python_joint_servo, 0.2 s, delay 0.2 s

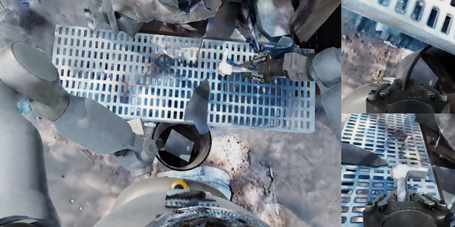R joints -32 51 -8 69 -1 7 -58, 516 -161 709, 20 66 -73, 97 -4 23, 21. L joints 172 67 -67 -100 -161 -34 -26, 266 93 566, 20 -10 -98, 33 -93 16, 13. Camera 115 27 1706, 23 2 -97, 8 -100 0
right.servo_j([-0.566, 0.882, -0.147, 1.213, -0.022, 0.120, -1.015])
right.gripper.move(0.021)
left.servo_j([2.994, 1.172, -1.166, -1.751, -2.809, -0.600, -0.448])
left.gripper.move(0.013)

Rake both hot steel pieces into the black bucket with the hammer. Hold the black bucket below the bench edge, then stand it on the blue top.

right.servo_j([-0.487, 0.929, -0.195, 1.172, -0.078, 0.183, -1.072])
right.gripper.move(0.000)
left.servo_j([2.993, 1.203, -1.167, -1.743, -2.813, -0.588, -0.458])
left.gripper.move(0.000)
